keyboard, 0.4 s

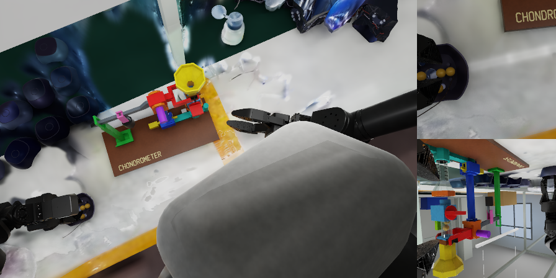R 55 732 210, -98 -8 18, 8 -100 2, 84. L -386 844 -36, 20 98 4, 20 0 -98, 21. Camera 873, 0 98 20, 100 0 0

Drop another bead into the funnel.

R> x1 L> d2 f7
